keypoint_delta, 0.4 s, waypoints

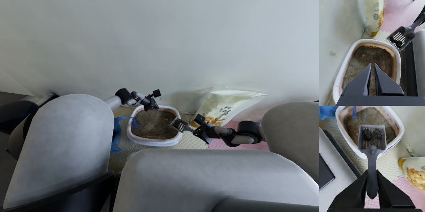R 222 489 251, -44 81 39, 63 -2 77, 21. L -8 452 416, 69 71 13, 18 0 -98, 9. Base. Camera 753, 1 72 69, 100 -1 0

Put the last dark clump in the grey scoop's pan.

R501500500512499516485500483 L500500500500501505502501496 B500505507
